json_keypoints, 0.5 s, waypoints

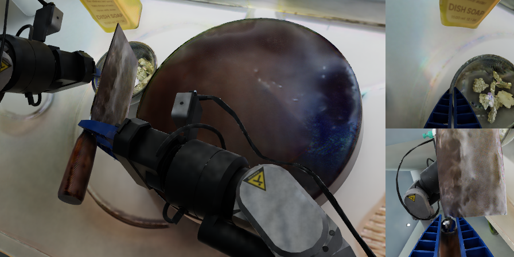R 314 280 179, 3 100 -2, -14 -1 -99, 23. L 454 453 38, 47 2 -88, 44 -87 22, 3. Camera 204 -140 693, 28 45 -85, 45 -84 -30
{"right": {"points": [310.2, 159.8, 181.7, 317.4, 280.1, 200.9, 311.2, 279.5, 157.9]}, "left": {"points": [397.7, 450.9, 143.8, 458.8, 443.0, 40.2, 448.8, 462.9, 35.3]}}

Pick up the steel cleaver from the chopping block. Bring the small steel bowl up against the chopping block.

{"right": {"points": [384.6, 33.1, 192.6, 367.3, 152.1, 199.5, 364.8, 151.2, 179.7]}, "left": {"points": [397.6, 450.8, 143.6, 458.1, 444.2, 39.8, 449.3, 461.6, 35.4]}}
